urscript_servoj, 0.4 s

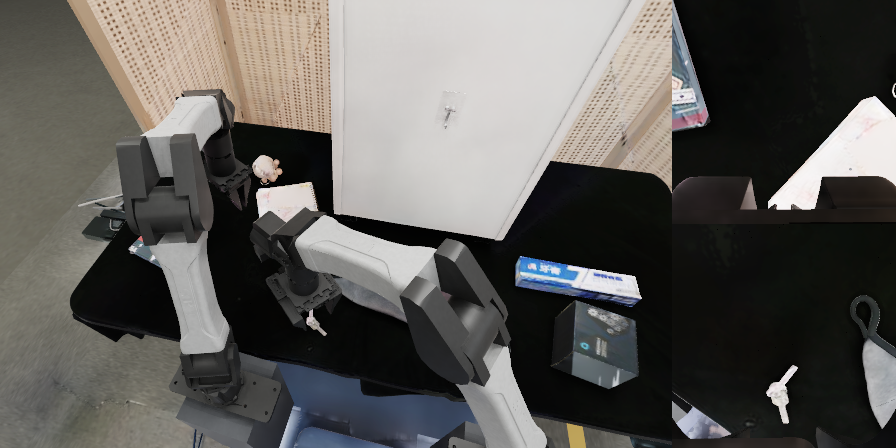R joints 66 126 104 -62 2 15, 160 124 50, 6 7 -100, 78 -63 1, 57. L joints 20 115 98 -69 -6 -47, 353 366 102, 3 12 -99, 93 -37 -2, 12. Camera -114 -3 725, 59 18 -78, 28 -96 -1
servoj([1.1526, 2.2072, 1.8154, -1.0864, 0.0326, 0.2580]) # right
rq_move(59) # right
servoj([0.3569, 2.0094, 1.7185, -1.2094, -0.1038, -0.8265]) # left
rq_move(215) # left

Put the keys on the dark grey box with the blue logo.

servoj([1.1569, 2.2734, 1.8327, -1.0175, 0.0334, 0.2593]) # right
rq_move(207) # left
